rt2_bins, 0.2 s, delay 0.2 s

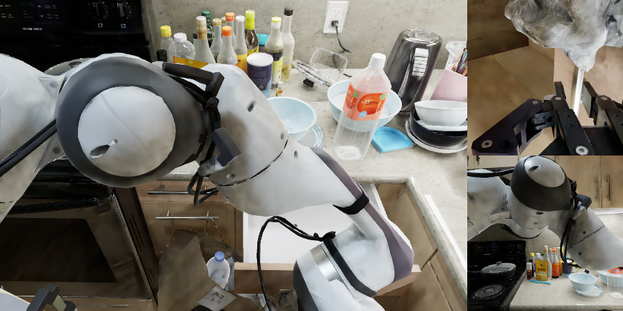R 425 -493 -80, 59 -1 -81, 78 27 57, 25. Camera 33 -372 655, 68 26 -68, 35 -94 0

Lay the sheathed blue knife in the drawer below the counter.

0 143 139 158 130 145 132 184
